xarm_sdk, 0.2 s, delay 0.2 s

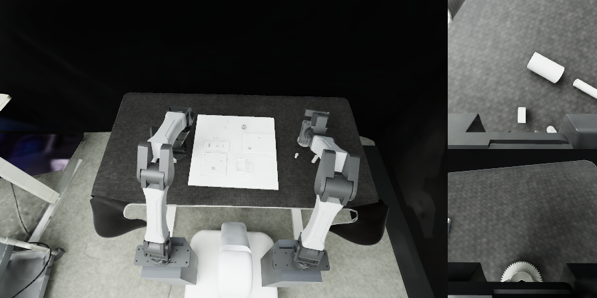R 506 -335 35, 71 -13 -70, -18 -98 1, 30. L 402 235 52, -13 45 -88, 96 27 0, 35. Camera -122 18 969, 52 2 -85, 3 -100 -1
right.set_servo_cartesian([505.6, -335.1, 34.9, 179.6, -46.0, -10.0])
right.set_gripper_position(349)
left.set_servo_cartesian([402.1, 234.8, 51.6, -179.8, -28.0, 105.8])
left.set_gripper_position(398)

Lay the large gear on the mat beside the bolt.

right.set_servo_cartesian([488.0, -361.0, 40.2, 179.9, -47.4, -12.9])
right.set_gripper_position(224)
left.set_servo_cartesian([402.1, 234.7, 51.7, -179.8, -27.8, 105.8])
left.set_gripper_position(394)
